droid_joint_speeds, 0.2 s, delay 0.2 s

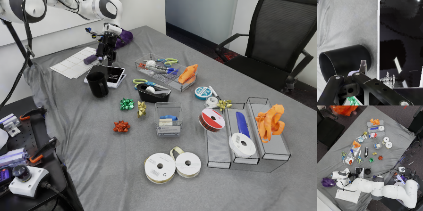R joints 29 69 -6 -50 -4 76 76, 543 215 64, -55 -43 -72, 57 43 -70, 84. Camera 274 -721 606, 39 63 -67, 82 -57 -5

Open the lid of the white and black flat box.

[0.00, 0.00, 0.00, 0.01, 0.00, 0.00, 0.00, 0.05]
